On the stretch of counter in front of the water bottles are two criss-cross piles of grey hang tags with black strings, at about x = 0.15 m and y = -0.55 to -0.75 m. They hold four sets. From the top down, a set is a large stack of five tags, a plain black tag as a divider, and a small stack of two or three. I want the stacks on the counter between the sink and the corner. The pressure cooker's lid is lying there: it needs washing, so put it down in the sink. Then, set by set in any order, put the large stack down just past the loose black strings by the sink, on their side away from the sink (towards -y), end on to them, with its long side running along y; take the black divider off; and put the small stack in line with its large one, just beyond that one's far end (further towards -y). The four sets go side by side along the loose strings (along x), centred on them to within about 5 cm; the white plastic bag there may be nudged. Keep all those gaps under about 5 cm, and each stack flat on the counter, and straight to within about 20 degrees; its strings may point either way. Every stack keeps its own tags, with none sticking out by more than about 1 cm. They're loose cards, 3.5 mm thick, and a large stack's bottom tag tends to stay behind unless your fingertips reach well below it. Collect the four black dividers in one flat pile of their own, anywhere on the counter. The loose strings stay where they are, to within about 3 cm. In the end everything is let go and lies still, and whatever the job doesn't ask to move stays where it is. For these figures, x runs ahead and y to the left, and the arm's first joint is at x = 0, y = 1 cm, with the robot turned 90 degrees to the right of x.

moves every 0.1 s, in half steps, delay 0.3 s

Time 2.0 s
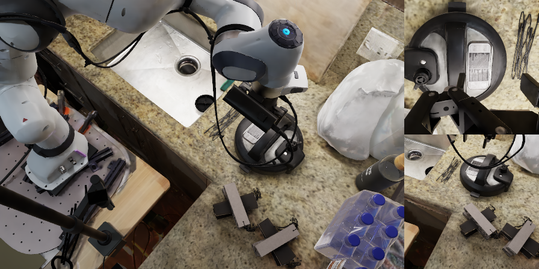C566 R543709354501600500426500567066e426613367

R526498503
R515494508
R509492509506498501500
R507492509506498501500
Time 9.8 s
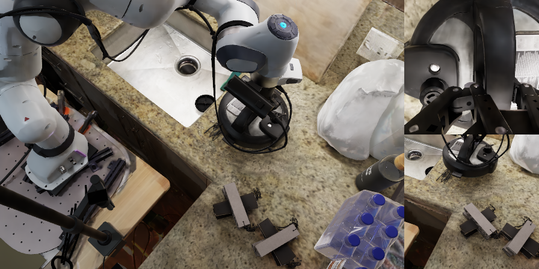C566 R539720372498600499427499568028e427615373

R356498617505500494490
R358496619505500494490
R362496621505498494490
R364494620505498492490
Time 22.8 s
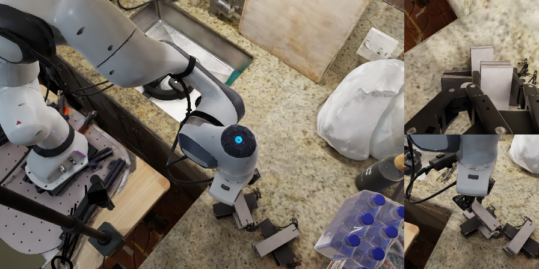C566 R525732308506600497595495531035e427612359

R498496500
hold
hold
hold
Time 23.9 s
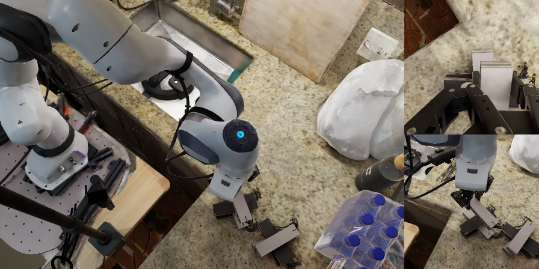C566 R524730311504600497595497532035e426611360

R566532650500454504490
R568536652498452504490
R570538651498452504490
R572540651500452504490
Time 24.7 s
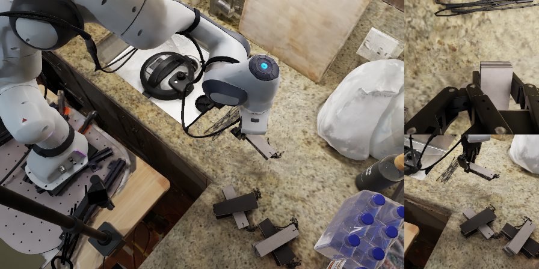C566 R538734357502600499574499567035e430617371

R549570582502482502490
R538586555504490502490
R527582527504494502490
R523574513506496501490
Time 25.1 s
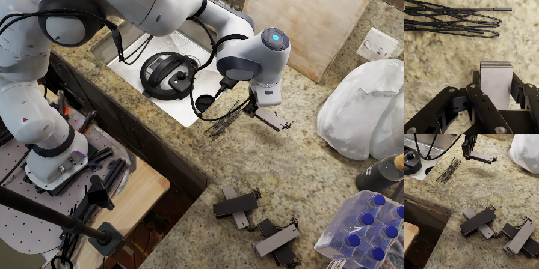C566 R546738377501600498561501579035e436623378

R521552506506496499490
R522534504506498497490
R520524504506498497490
R519520506508498497490
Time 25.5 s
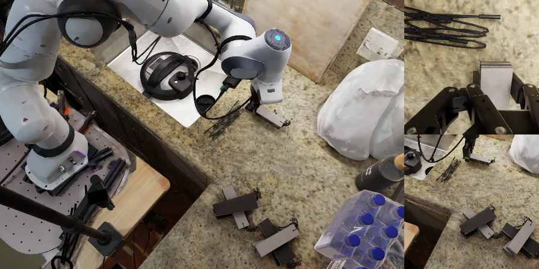C566 R547747382499600496559503581035e440629382

R517520506508498497490
R515522506508498497490
R514522504504498496490
R510516503
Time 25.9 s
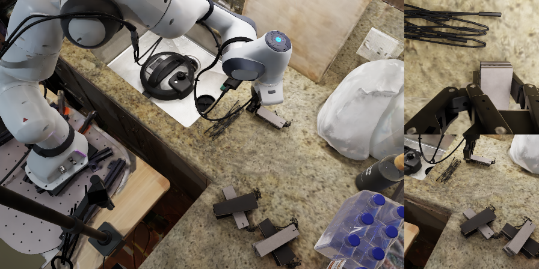C566 R548748382499600497559503581035e441630382

R506510505
R504502504
hold
hold
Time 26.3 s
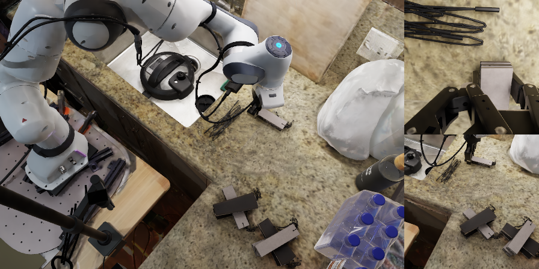C566 R550750382500600499558500581035e442632382

hold
hold
R498500500500500500520
R498498500500500500520
R498498500500500500520
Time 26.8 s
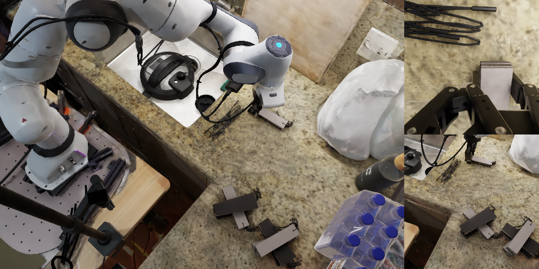C566 R550751383501600499558500581035e443632382

R498500500500500500514
R498482500500500500506
R498466500
R495438489
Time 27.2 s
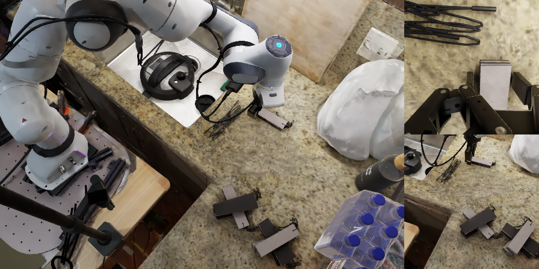C566 R550751383501600499558500581048e443632382

R489412477
R473414439500492504500
R458426407499484506500
R440448369497470506526
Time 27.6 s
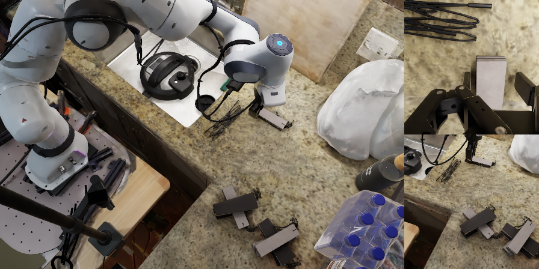C566 R551749383502600500558499581054e442632382

R427466343497460508526
R420474330497452506523
R420474330497448506515
R424474335498446504507
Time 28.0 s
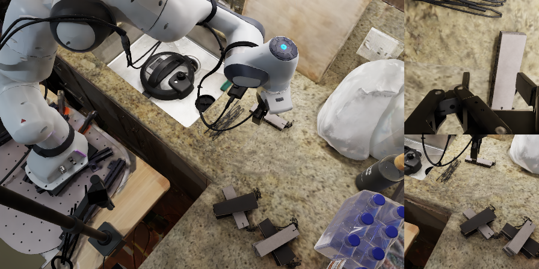C566 R551739369503600500551498586061e439626376

R427472341498446502500
R429474343498446500500
R431474343498446500500
R434476350498448500500
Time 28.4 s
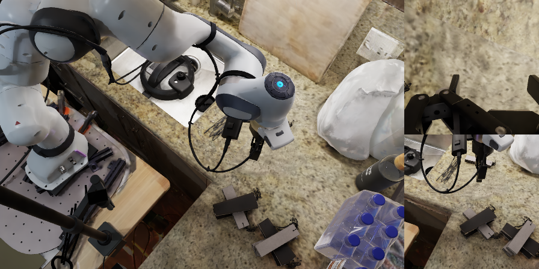C566 R543737342501600501527499596080e437620366

R437476358498450502500
R445478379498456502500
R451480400498462502500
R459482431498472502500
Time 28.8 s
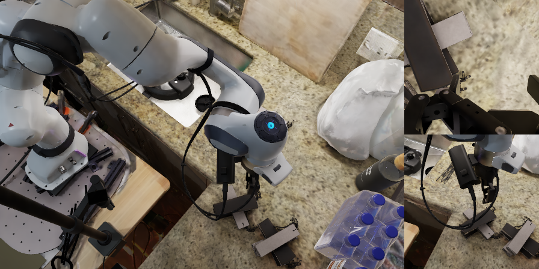C566 R536735320501600501504499600080e435618358

R467484454498478504500
R474486479498486504500
R479486494498492504500
R482486500498494504500
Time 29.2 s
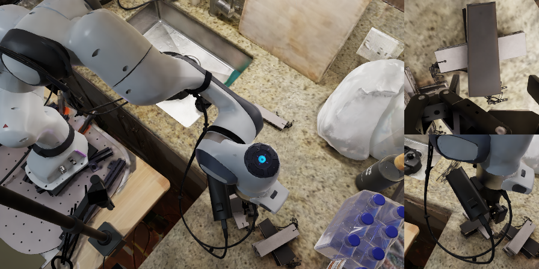C566 R531733301502600501484499599080e434617351

R482486502498496504500
R482486502
R482486502
R483488504
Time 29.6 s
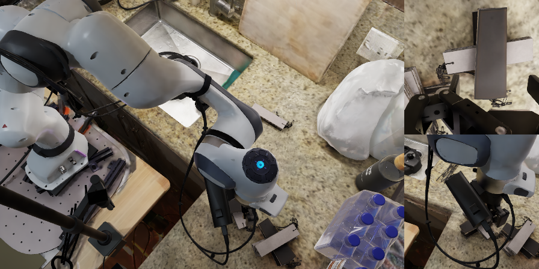C566 R530733299502600501480499598080e434617350

R485492506
R489496507
R493500505
R498502504
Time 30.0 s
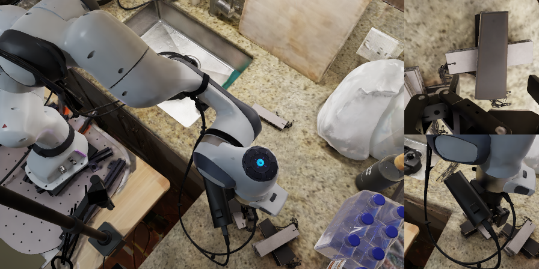C566 R529732298502600500478500598080e433616350

hold
hold
hold
hold
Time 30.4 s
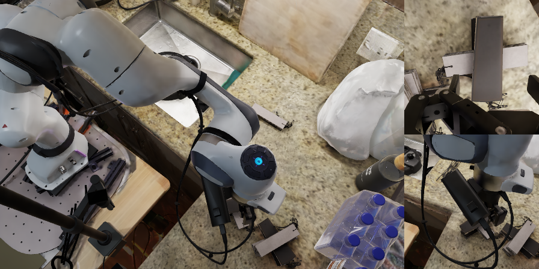C566 R528731299501600500478500598080e432615350

R502500496
R502500496
R502500496
R502500496
R502500496
R502512496
R502524496496498496500
R503542494496498496500
R505558494495498493500
R506558497495496493500
R508554499497496494500
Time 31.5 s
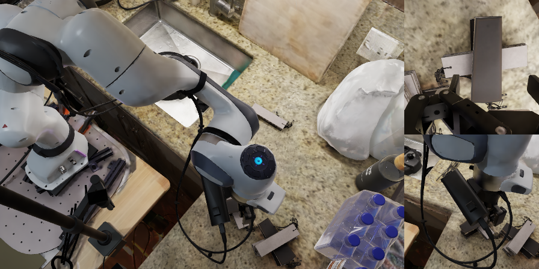C566 R528732299501600500479500598080e432615351

R510536501499496494500
R512522499501496494500
R512512499503496494500
R512510499503498492500
